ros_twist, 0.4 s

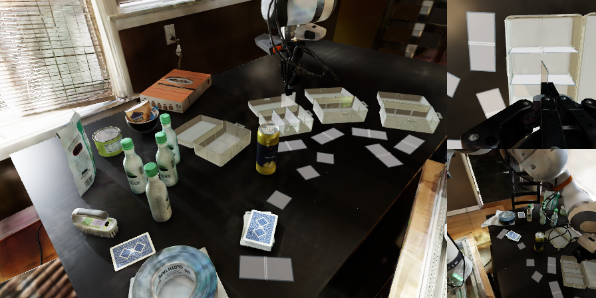R 537 -302 139, -6 4 -100, 76 -64 -7, 1. Camera 195 495 546, 49 -63 -60, -80 -60 -3

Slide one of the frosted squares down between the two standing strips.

twist: {linear: {x: 0.001, y: -0.007, z: -0.030}, angular: {x: -0.06, y: -0.07, z: 0.03}}
gripper: {position: 0.000}
